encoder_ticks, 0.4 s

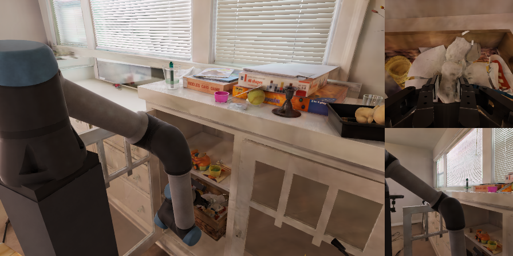R joints -200 37 48 -222 -90 -1, 635 -93 -561, 69 -25 -68, -34 -94 0, 29. Camera -224 -439 271, 82 40 -41, 44 -90 0
-232,2468,2590,-472,1029,2041,29

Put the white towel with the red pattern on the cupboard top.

-232,2454,2612,-481,1028,2044,0
